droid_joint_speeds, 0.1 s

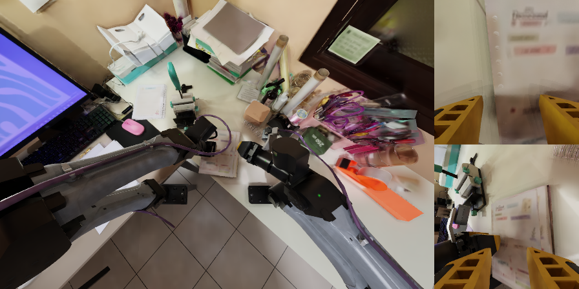R joints 30 25 18 -31 -8 55, 177 -100 119, 60 51 -62, -10 -71 -69, 32. L joints -43 81 37 -29 -1 -34, 198 54 29, 23 -18 -95, -17 -98 15, 55. Camera 51 -2 561, 29 0 -96, 0 -100 0

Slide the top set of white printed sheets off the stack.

[0.00, 0.00, 0.00, 0.00, 0.00, 0.00, 0.67, 0.00, 0.07, -0.07, 0.14, 0.01, 0.00, 0.41]
